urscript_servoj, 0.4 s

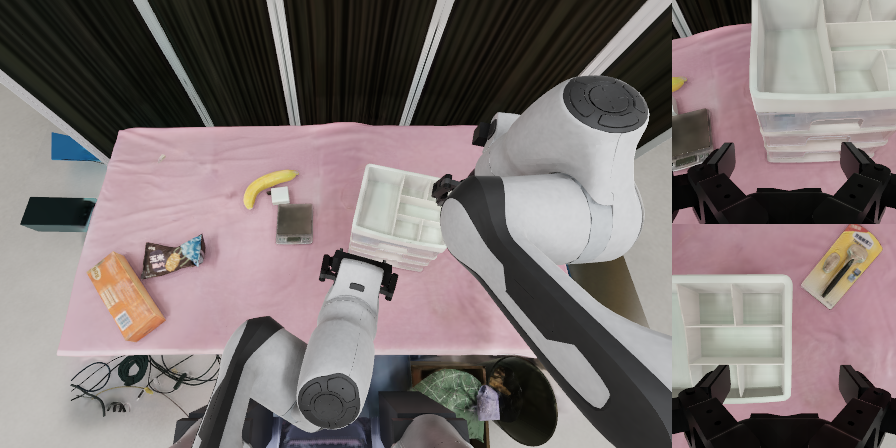R joints 14 -18 -16 -140 -9 130 -28, 475 -279 306, 15 -3 -99, -24 -97 0, 85. L joints 28 -27 -83 -160 -24 191 -67, 389 -85 228, 68 -19 -71, -27 -96 -1, 85. Camera 229 -31 839, 36 0 -93, 0 -100 0
servoj([0.2385, -0.3217, -0.2800, -2.4355, -0.1550, 2.2649, -0.4895]) # right
rq_move(0) # right
servoj([0.4865, -0.4693, -1.4495, -2.7885, -0.4200, 3.3254, -1.1653]) # left
rq_move(0) # left

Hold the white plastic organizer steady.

servoj([0.2417, -0.2255, -0.3085, -2.4870, -0.1445, 2.4135, -0.5087]) # right
rq_move(134) # right
servoj([0.8811, -0.4514, -1.8088, -2.7372, -0.3420, 3.4443, -1.2486]) # left
rq_move(33) # left
